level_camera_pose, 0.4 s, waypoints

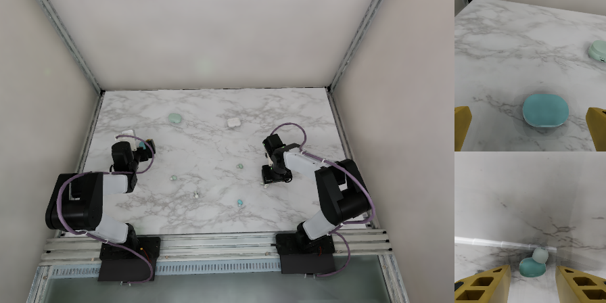R 194 924 400, 0 100 9, 99 -1 16, 40. L -357 860 524, -13 45 88, 98 -7 18, 94. Camera 938, 1 87 50, 100 -1 0
R549731350500600509599499516040 L411715381487545588598493518094

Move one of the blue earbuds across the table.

R548731352499599513599499515035
